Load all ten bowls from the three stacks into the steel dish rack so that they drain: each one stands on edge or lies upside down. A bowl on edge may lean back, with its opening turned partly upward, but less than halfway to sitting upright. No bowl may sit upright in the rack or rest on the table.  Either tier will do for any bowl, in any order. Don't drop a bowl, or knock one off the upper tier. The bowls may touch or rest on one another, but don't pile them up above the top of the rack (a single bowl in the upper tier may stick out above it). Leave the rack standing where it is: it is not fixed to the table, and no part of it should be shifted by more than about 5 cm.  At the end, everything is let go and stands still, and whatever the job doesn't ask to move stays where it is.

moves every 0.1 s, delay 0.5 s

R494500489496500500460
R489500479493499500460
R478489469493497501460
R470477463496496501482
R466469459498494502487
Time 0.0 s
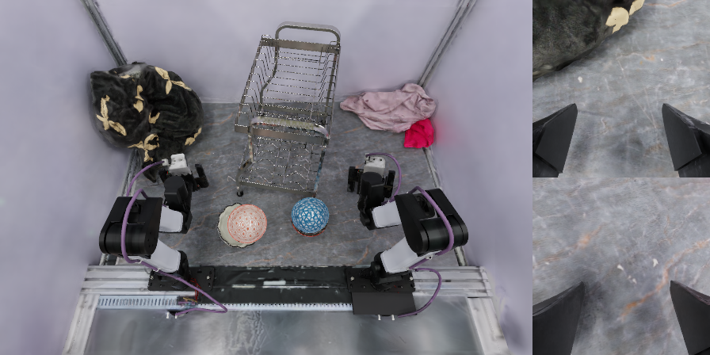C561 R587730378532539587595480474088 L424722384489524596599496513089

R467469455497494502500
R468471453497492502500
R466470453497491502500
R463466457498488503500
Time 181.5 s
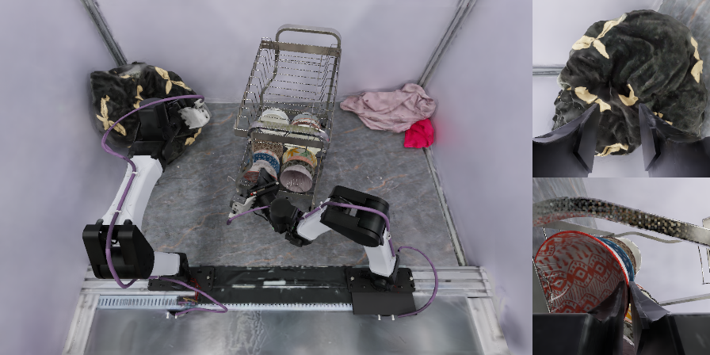C561 R488702371451499587522403511004 L422669405506540592538584461040

R500507499496502496497
R501507499496502496497
R501507499497501496497
R502506499498501497497
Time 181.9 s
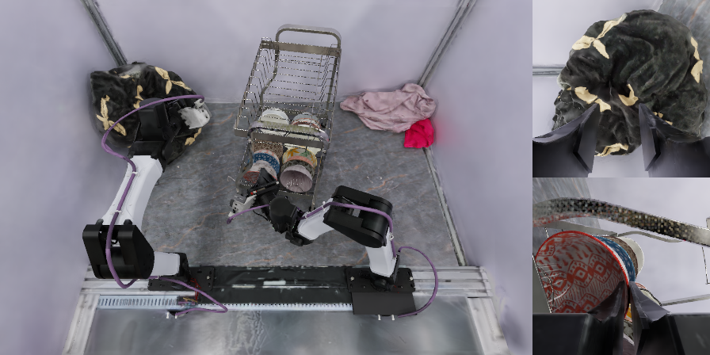C561 R488702371450500587523403513004 L422669405506540592538584461040

R502506499499501497497
R502506499
R502506499
R502506499
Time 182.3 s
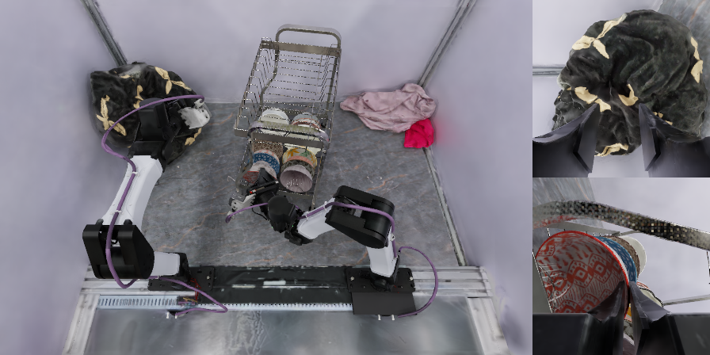C561 R487702371451503587522404515004 L422669405506540592538584461040

R502506499
R498498499501499501536
R494489499502497504536
R493489499503497505531
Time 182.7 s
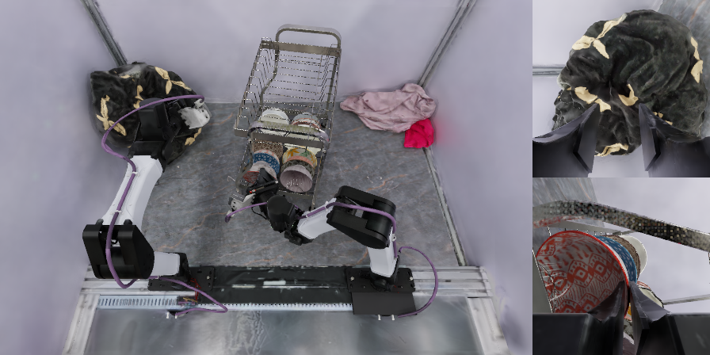C561 R488702371452503587522404516004 L422669405506540592538584461040

R491485499503495507500
R491483493503496507500
R491482487503497507500
R491480481503496507500
R491477478503496508500
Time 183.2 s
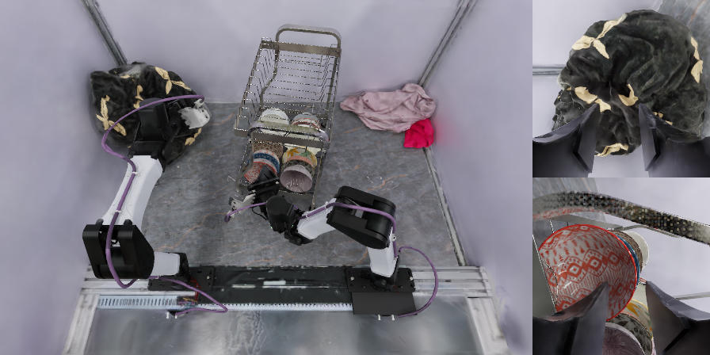C561 R488704371454506588520403517039 L422669405506540592538584461040

R493476477503496508500
R494479477502496507500
R503474479502494508500
R512468482502492510500
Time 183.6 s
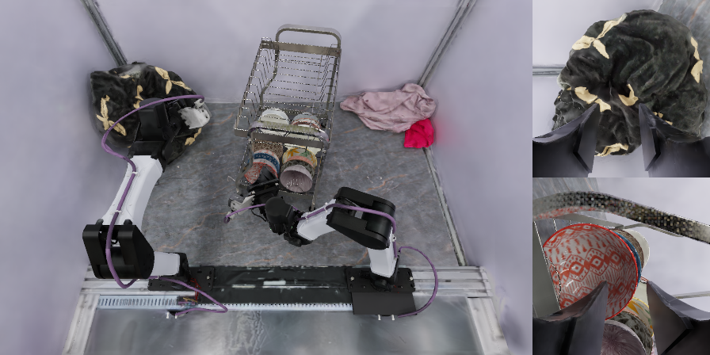C561 R488704369454506589519403517040 L422669405506540592538584461040

R527458488503493513500
R534450492504494516500
R531456495504495515500
R527466498503495512500
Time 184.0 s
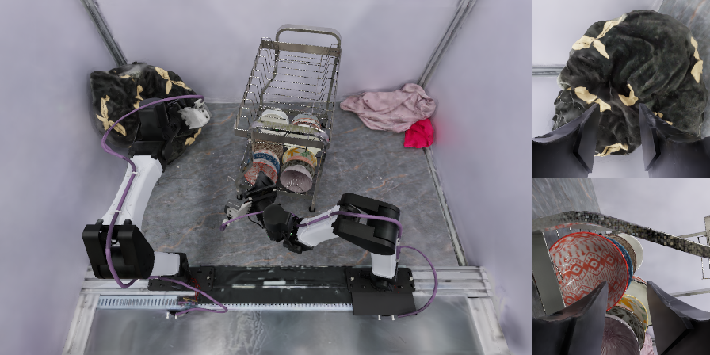C561 R486699362453504588521404516040 L422669405506540592538584461040

R513482501502495507500
R503494501502494504500
R495499500502493502500
R493501500502493502500
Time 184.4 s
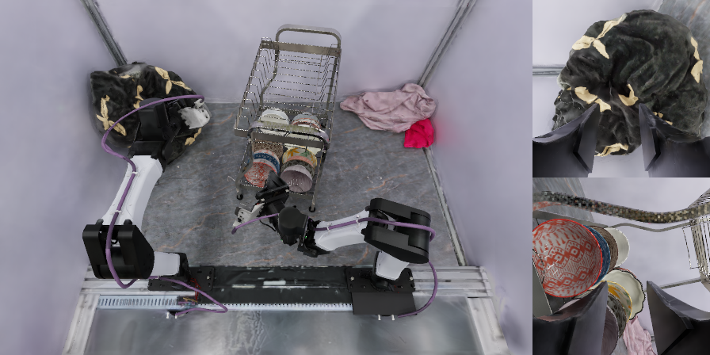C561 R496688358452499588529405515040 L422669405506540592538584461040

R493499500502494502500
R493498501502494503500
R494498500502494503500
R494497500502495503500
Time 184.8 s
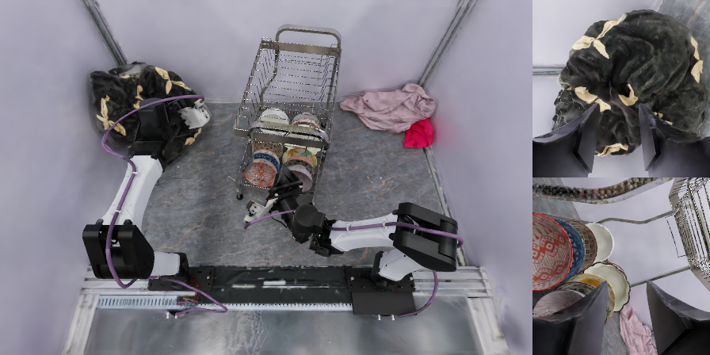C561 R502682358454495589535407513040 L422669405506540592538584461040

R494497499502496503500
R496496499501498503500
R498497500
R500498500
